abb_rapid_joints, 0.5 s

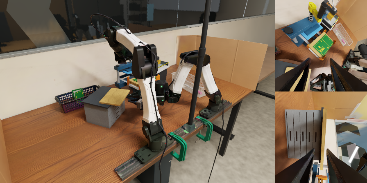R joints 63 118 47 69 15 -90, 282 184 148, 68 73 -5, 3 4 100, 29. L joints -8 104 121 -78 38 22, 392 100 322, 27 -65 -71, -66 -66 36, 50. Camera -414 679 646, 69 -55 -47, -62 -78 -1
T_ROB_R: MoveAbsJ [62.9,117.6,46.7,69.5,15.1,-90.1], vmax, fine, tool0;
T_ROB_R: g_MoveTo 29.0;
T_ROB_L: MoveAbsJ [-8.1,104.2,121.3,-78.4,38.3,21.6], vmax, fine, tool0;
T_ROB_L: g_MoveTo 49.8;

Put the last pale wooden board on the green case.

T_ROB_R: MoveAbsJ [61.9,120.9,53.0,67.1,13.9,-90.3], vmax, fine, tool0;
T_ROB_R: g_MoveTo 27.9;
T_ROB_L: MoveAbsJ [-8.1,104.2,121.2,-78.4,38.3,21.6], vmax, fine, tool0;
T_ROB_L: g_MoveTo 50.4;
